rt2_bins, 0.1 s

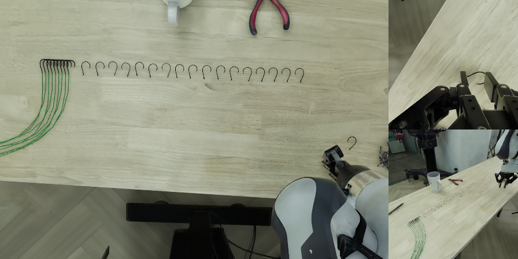R 460 -282 33, 1 0 -100, 85 52 0, 28. Camera 645 -10 751, -15 2 -99, 1 -100 -2

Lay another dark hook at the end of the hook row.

0 134 129 128 128 128 124 254
